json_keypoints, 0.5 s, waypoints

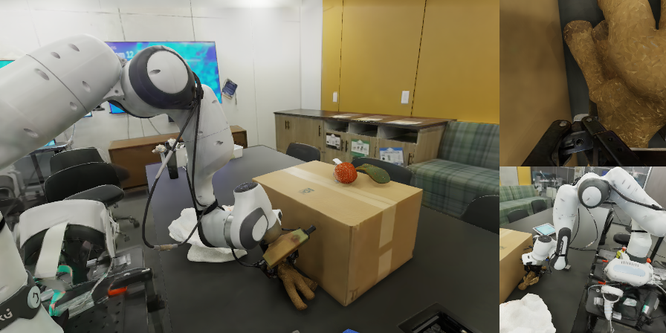R 604 138 30, 33 -3 -95, -94 -5 -32, 52. Camera 279 -438 607, 35 89 -30, 92 -38 -7
{"arm": {"points": [564.8, 141.3, 143.7, 637.8, 139.7, 41.9, 570.0, 135.9, 18.6]}}

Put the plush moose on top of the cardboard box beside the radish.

{"arm": {"points": [534.1, 144.0, 211.4, 582.8, 141.5, 101.3, 563.5, 140.6, 94.6]}}
